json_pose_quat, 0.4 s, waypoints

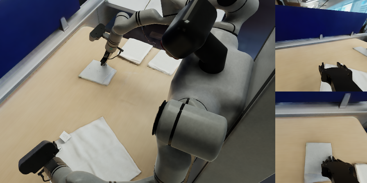R 523 -236 28, 39 0 -92, 1 -100 0, 10. L 423 319 135, 79 -23 -57, -27 -96 1, 64. Camera -9 432 878, 27 -54 -80, -90 -44 0
{"right": {"position": [0.523, -0.236, 0.028], "rotation": [0.000, -0.980, -0.004, -0.201], "gripper": 0.010}, "left": {"position": [0.423, 0.319, 0.135], "rotation": [0.068, 0.878, -0.116, 0.459], "gripper": 0.064}}

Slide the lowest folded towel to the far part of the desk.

{"right": {"position": [0.523, -0.237, 0.033], "rotation": [0.000, -0.979, -0.005, -0.202], "gripper": 0.037}}
